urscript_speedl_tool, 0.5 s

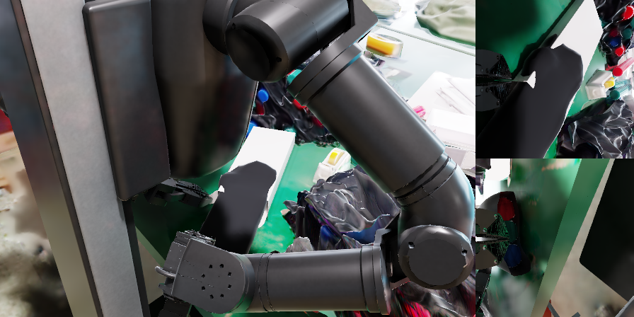R -55 681 642, 8 70 71, -95 -18 27, 0. L -71 694 840, 76 55 33, 40 -1 -92, 1. Camera 716, 0 57 82, 100 0 0

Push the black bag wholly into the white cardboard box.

speedl(in_tool([-0.025, -0.005, 0.013, 0.00, 0.00, 0.00]), a=5) # right
rq_move(255) # right
speedl(in_tool([-0.002, 0.001, 0.001, 0.00, 0.00, 0.00]), a=5) # left
rq_move(255) # left
